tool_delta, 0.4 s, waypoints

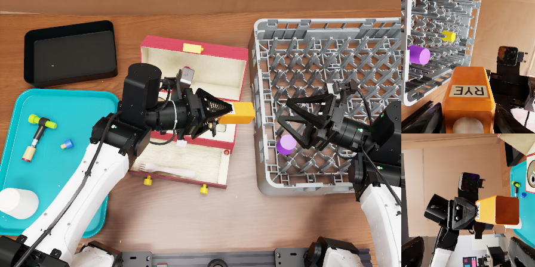R 175 605 257, -93 2 38, 0 100 -7, 64. L 47 637 268, 93 32 18, 30 -94 16, 37. Camera 907, 1 94 33, 100 -1 0

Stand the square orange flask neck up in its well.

R557555516456521456504 L537450520577515536495
